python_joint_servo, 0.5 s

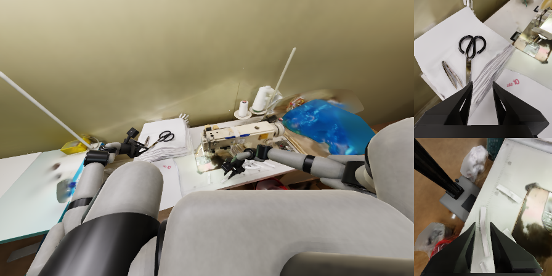R joints -24 43 -57 -96 -17 -9 -66, 348 -42 42, -35 45 -82, 79 61 0, 27. L joints 21 47 35 -107 11 25 -67, 475 433 147, 58 -44 -69, -61 -79 -1, 39. Torso joints 693. Base. Camera 63 61 669, 68 2 -74, 0 -100 -2
right.servo_j([-0.422, 0.755, -0.998, -1.679, -0.304, -0.155, -1.147])
right.gripper.move(0.027)
left.servo_j([0.369, 0.823, 0.618, -1.874, 0.190, 0.435, -1.166])
left.gripper.move(0.039)
torso.move(0.693)
base.move(0.000, 0.000, 0.000)

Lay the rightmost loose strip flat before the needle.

right.servo_j([-0.395, 0.709, -0.996, -1.615, -0.340, -0.176, -1.135])
right.gripper.move(0.029)
left.gripper.move(0.040)
